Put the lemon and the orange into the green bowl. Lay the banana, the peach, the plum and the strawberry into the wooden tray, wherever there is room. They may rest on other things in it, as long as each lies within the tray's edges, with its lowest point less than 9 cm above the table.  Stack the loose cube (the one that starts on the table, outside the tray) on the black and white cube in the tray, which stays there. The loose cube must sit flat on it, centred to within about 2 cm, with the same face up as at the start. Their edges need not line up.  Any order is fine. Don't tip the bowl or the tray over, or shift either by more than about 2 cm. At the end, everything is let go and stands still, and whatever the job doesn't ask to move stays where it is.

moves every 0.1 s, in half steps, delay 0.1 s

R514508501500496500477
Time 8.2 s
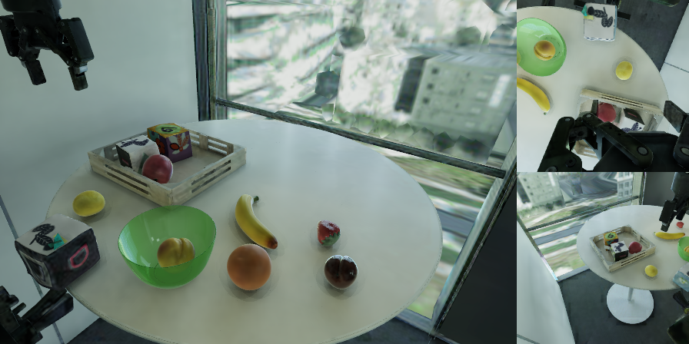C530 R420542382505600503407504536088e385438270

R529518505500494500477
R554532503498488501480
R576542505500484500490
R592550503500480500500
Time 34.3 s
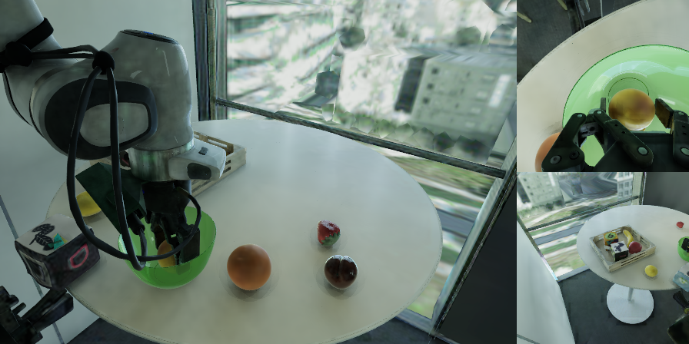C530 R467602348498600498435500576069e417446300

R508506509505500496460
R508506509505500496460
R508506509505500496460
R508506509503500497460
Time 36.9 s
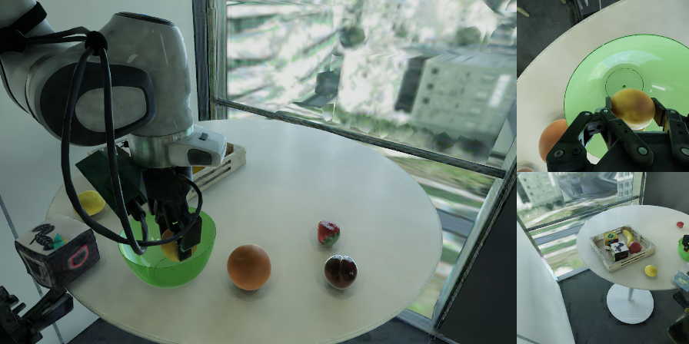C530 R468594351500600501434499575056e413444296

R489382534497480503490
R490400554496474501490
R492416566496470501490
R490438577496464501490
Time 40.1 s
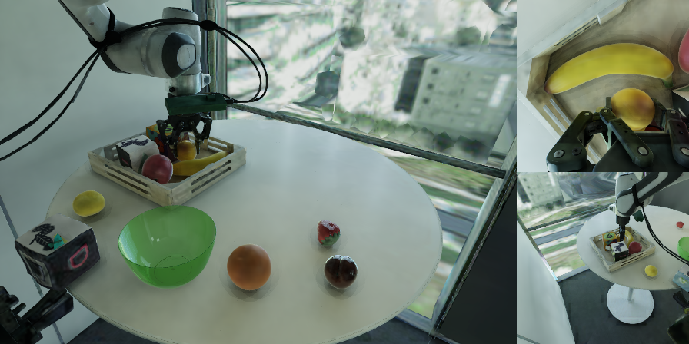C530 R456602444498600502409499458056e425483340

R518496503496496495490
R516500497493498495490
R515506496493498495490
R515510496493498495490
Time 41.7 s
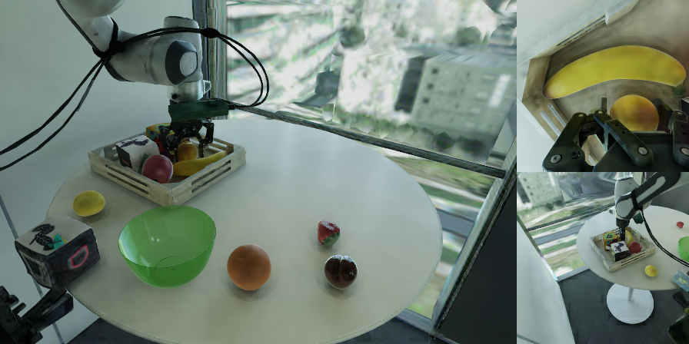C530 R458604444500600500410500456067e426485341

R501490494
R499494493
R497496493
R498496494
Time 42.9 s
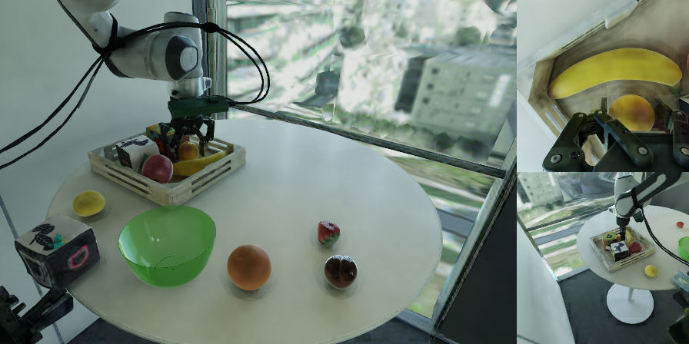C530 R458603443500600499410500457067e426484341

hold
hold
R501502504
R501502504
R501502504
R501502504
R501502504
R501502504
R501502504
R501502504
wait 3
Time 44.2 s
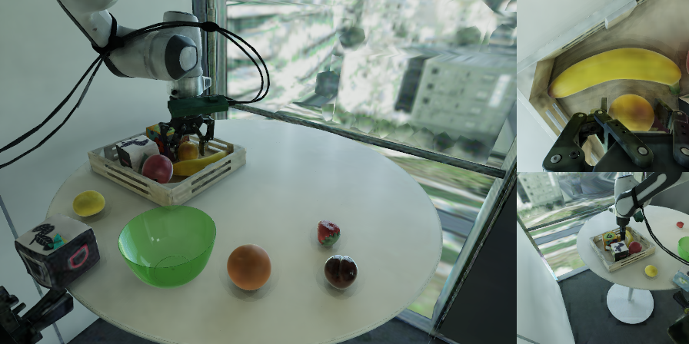C530 R458602444501600499410500457067e425484340

hold
R501486494
R501470489
R520454476
R537440460
R555442440500502503507
R563448426498500504507
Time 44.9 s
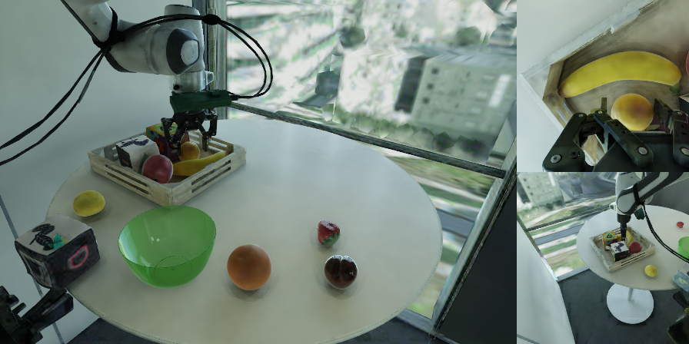C530 R463597442502600501409502459068e426481338

R564460417497498505506
R560468415498498507500
R556474416498498507500
R554478420499498506500
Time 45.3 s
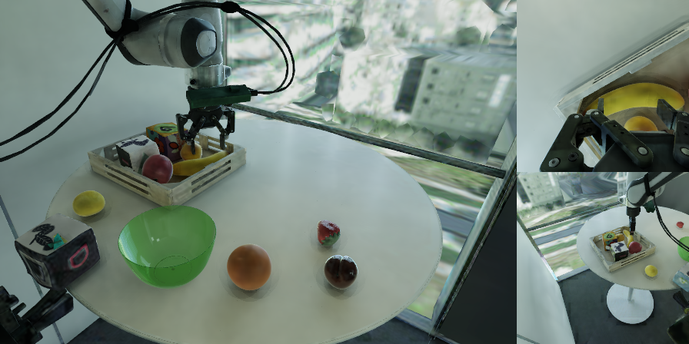C530 R475593432502600499408502461074e430476333

R555480422499496506500
R555482425501496504500
R556484426502496506500
R556484426502496506500
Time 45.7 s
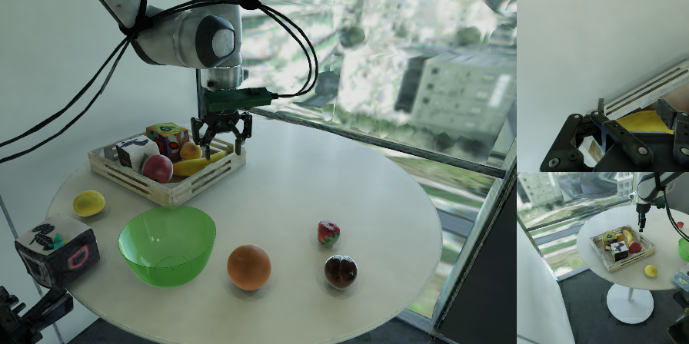C530 R486591421502600498408501461074e433472328

R556484426502498506500
R556484429
R556484429
R555484432504496505500
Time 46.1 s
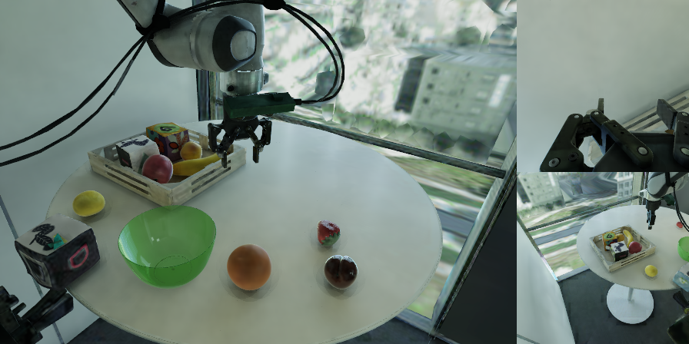C530 R495591412501600498407501463074e436470324

R555484432504496505500
R555484432
R557484433503498503500
R557484433
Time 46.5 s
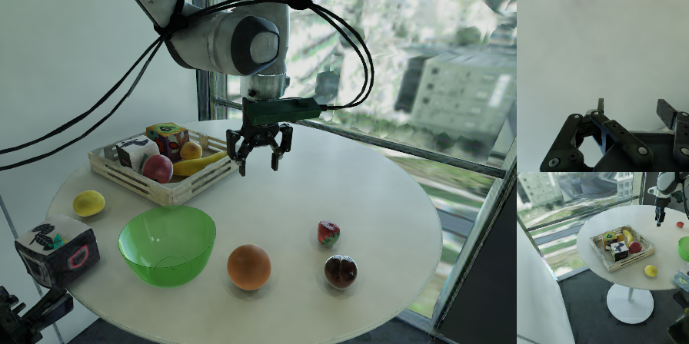C530 R507590400501600498407501464074e439469319

R558484435
R558484435504496505500
R558486435504496505500
R558486435504498505500
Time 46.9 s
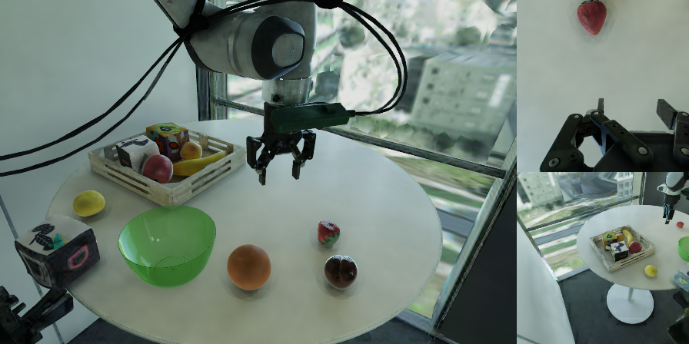C530 R518589390502600498406501465074e442468315

R559488437504498505500
R560488441504496505500
R563492444504496505500
R561494451504496505500
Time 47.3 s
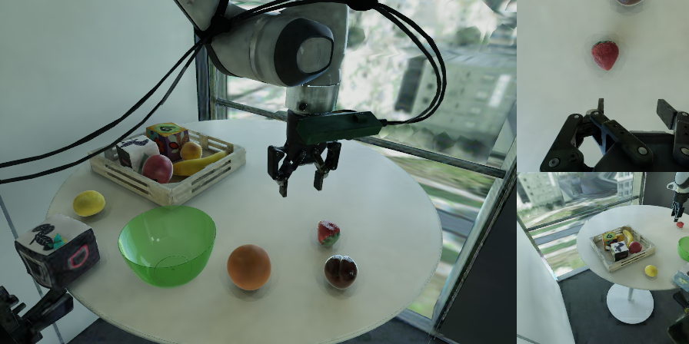C530 R527588379502600498406501466074e445468311

R546496465504496505500
R540504476505496506500
R534510485503496507500
R532514489503496507500
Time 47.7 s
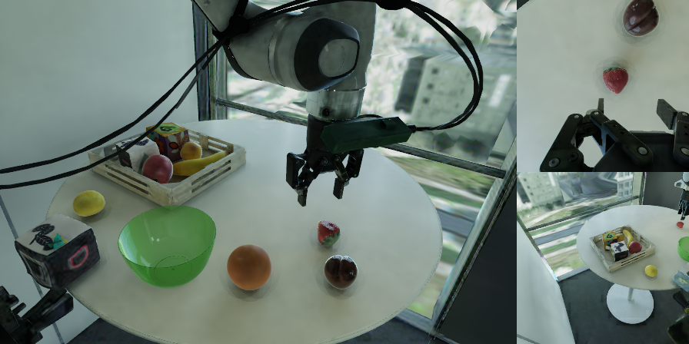C530 R534588372503600498406502467074e447469308

R529516492502496506500
R526514494502496506500
R518510501502494506500
R513510503503494507500
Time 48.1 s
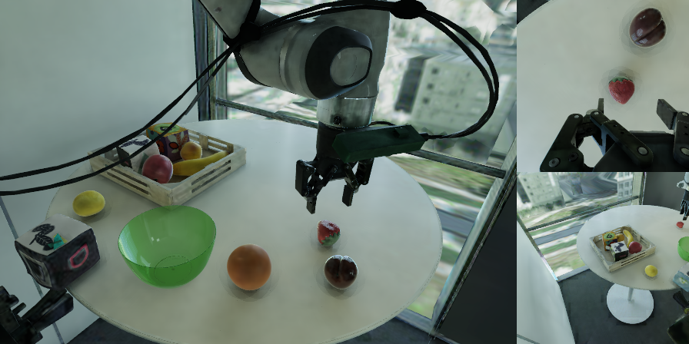C530 R537590370503600498406502467074e449471308

R508514504503494507500
R507516502503496507500
R507520502502496506500
R507516505504496505500
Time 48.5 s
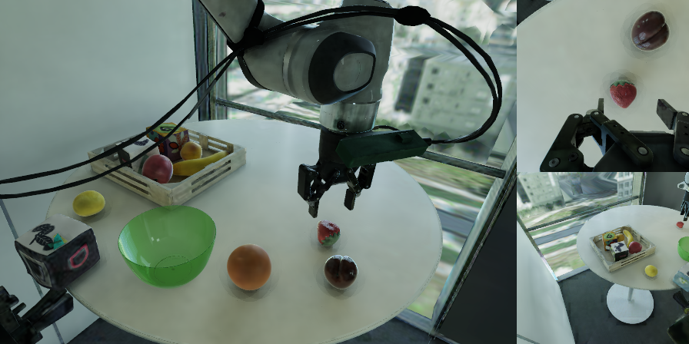C530 R538592369502600498406501467074e449472308

R506512508504494505500
R508506509505494503500
R509504511505494503500
R509504511505496503500
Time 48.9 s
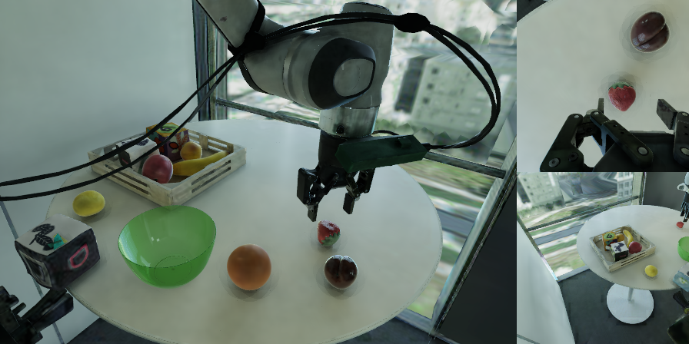C530 R537593368501600497406500467074e450472308

R509504511505496503500
R508504509505496503500
R505502506
R502502506
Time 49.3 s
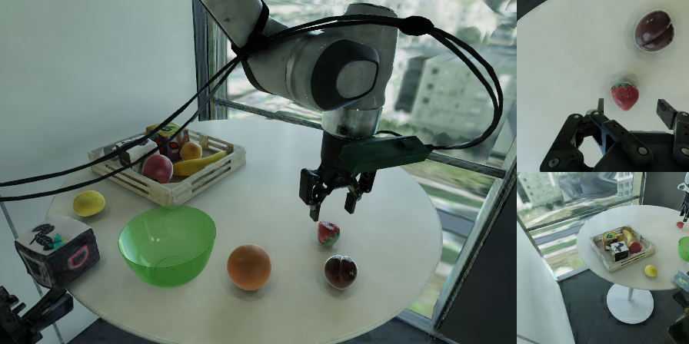C530 R539593369501600499406500465074e451473308

R498500504
R497498503
R494498499
R494498499
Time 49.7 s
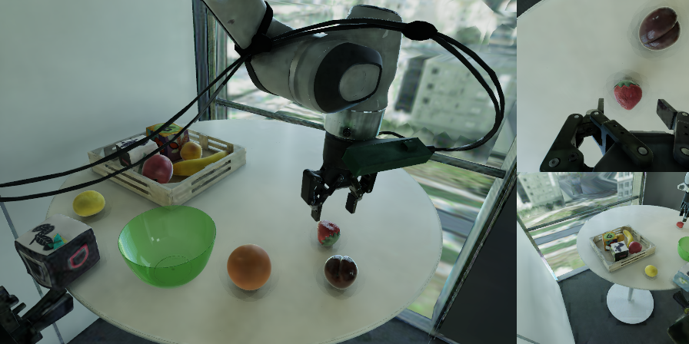C530 R539593370500600500406500465074e451474308

R495498497
R496498495
R496498495
R496498495
R497498497
R497498497
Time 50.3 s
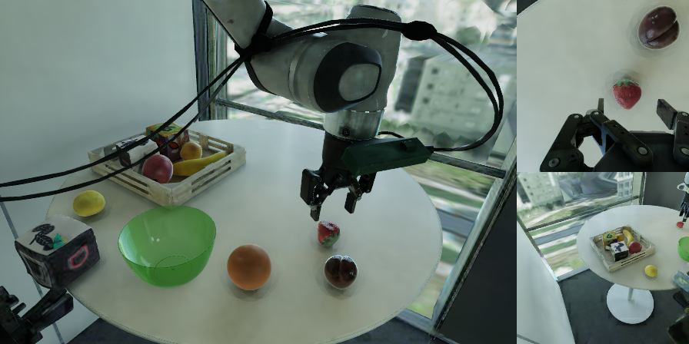C530 R539594370500600500406500465074e452474308

R499496498
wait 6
R500512503
R501526507
R501546507
R499560508
R502558509
R506556511
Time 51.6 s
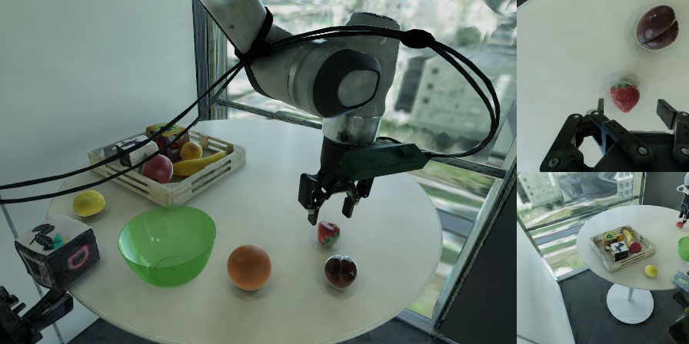C530 R537598369497600499406497465074e452475308

R511552514
R514546514502500493500
R515542516502500493500
R517540515502500493500
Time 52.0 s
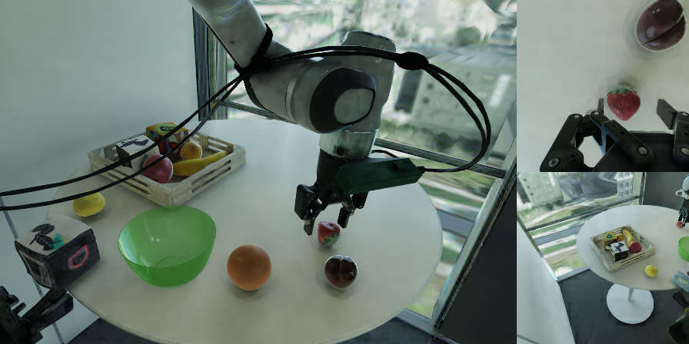C530 R536602369497600499407497465074e454478309

R517538515502500493500
R516536513502500493500
R514526511502500493500
R512516508501500492500
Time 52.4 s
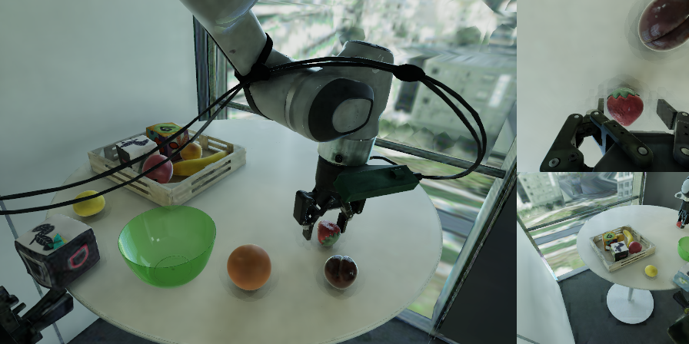C530 R536605369497600499406496465074e454479309

R512512508501500492500
R512510508501500492500
R512512508499500493460
R512512508499500493460
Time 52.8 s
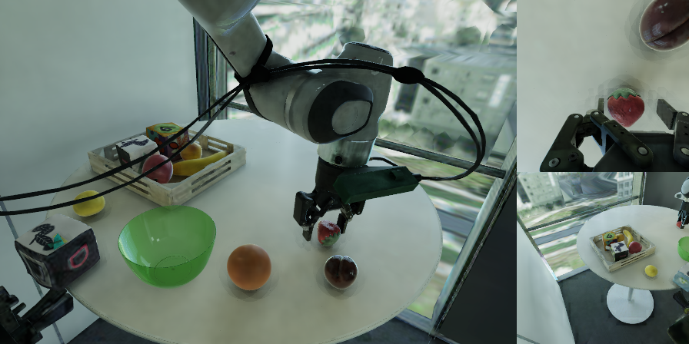C530 R536605369497600499406497465073e454479309

R512512508499500493460
R511512507499500493460
R511512507501500494460
R508512504499500496460
